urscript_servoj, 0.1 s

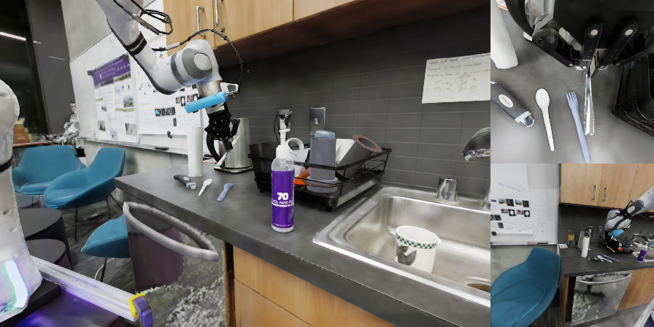R joints -4 6 -13 -124 -14 141 -9, 563 -198 141, 11 -22 -97, 2 -97 22, 12. Camera -172 -570 240, 90 38 -19, 38 -92 -3
servoj([-0.0757, 0.0980, -0.2194, -2.1670, -0.2406, 2.4527, -0.1609])
rq_move(221)

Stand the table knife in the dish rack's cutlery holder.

servoj([-0.0679, -0.0386, -0.2333, -2.2562, -0.4328, 2.5726, 0.1490])
rq_move(255)
